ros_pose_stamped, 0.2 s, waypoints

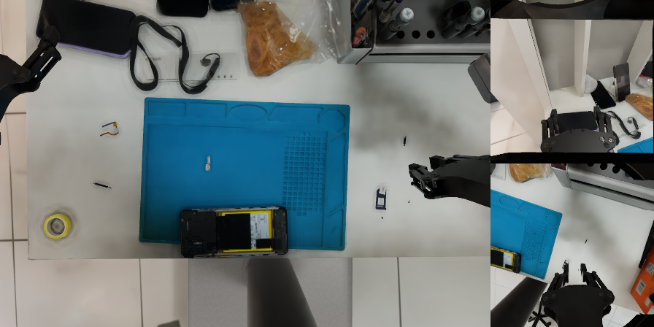R 297 -169 105, 17 20 -96, 30 -94 -15, 24. L 463 326 160, 92 -26 -29, -26 -96 4, 72. Camera 306 60 618, -1 1 -100, -1 -100 -1
right_pose: {position: {x: 0.2966, y: -0.1691, z: 0.1053}, orientation: {x: -0.981, y: -0.145, z: -0.098, w: 0.089}}
right_gripper: {position: 0.0239}
left_pose: {position: {x: 0.4625, y: 0.3257, z: 0.1600}, orientation: {x: 0.796, y: -0.094, z: 0.590, w: 0.094}}
left_gripper: {position: 0.0724}

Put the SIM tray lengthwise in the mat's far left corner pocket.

right_pose: {position: {x: 0.2754, y: -0.1551, z: 0.0904}, orientation: {x: -0.983, y: -0.143, z: -0.099, w: 0.061}}
right_gripper: {position: 0.0227}
